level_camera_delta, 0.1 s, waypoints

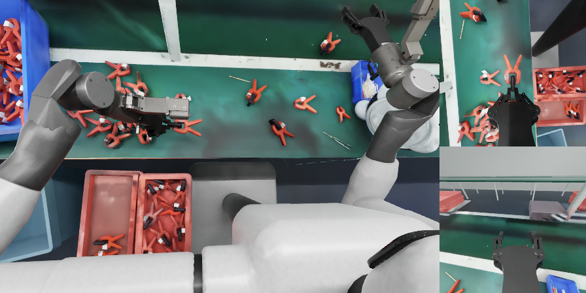R 420 492 428, -15 27 95, 99 0 16, 72. L -85 629 142, 42 91 0, -4 2 -100, 10. Camera 718, 10 99 13, 99 -10 0

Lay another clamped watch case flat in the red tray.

L487505484499499500490
